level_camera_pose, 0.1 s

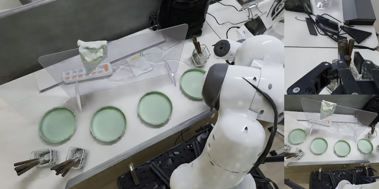R 550 819 566, 68 65 34, 45 0 -89, 24. Camera 1039, 0 92 38, 100 0 0
R637705392568565534545500411024

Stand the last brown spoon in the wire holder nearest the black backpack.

R637705391568565534545500411031
